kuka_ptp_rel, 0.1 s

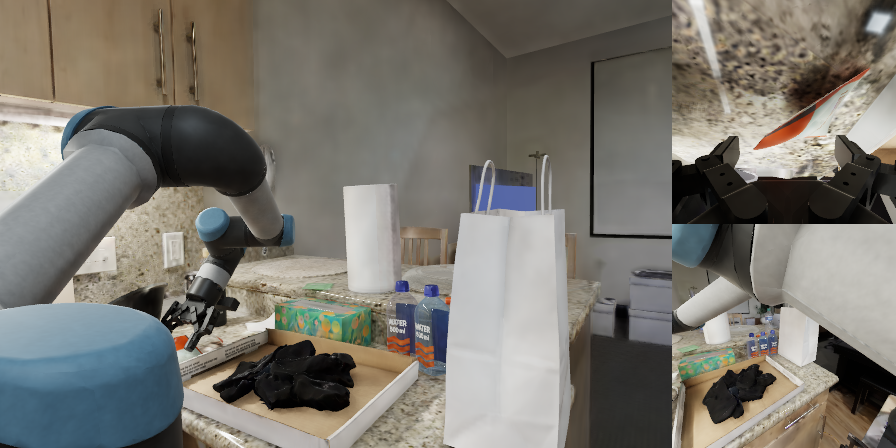R joints -142 -30 53 -74 -70 23, 389 576 50, -68 -9 -73, 14 -99 0, 85. Camera -86 -268 366, 78 62 -6, 62 -78 -3

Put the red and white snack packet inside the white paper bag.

PTP_REL {A1 -0.03, A2 -0.03, A3 0.17, A4 0.11, A5 -0.49, A6 -0.64}
GRIP(77.6)
